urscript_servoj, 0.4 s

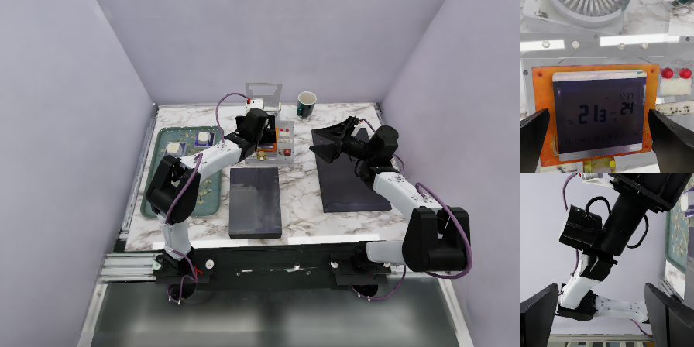R joints 0 78 41 36 -57 91, 333 -139 281, 54 84 -1, -2 0 -100, 77. L joints -35 109 80 -1 -19 -23, 468 36 155, 86 -19 -48, -12 -98 18, 88. Camera -111 45 851, 49 -1 -87, -1 -100 0
servoj([0.0025, 1.3540, 0.7192, 0.6313, -0.9892, 1.5823]) # right
rq_move(33) # right
servoj([-0.6065, 1.9005, 1.3939, -0.0149, -0.3295, -0.4034]) # left
rq_move(0) # left

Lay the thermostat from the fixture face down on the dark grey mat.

rq_move(36) # right
servoj([-0.6061, 1.9221, 1.3880, -0.0001, -0.3194, -0.4034]) # left
rq_move(1) # left
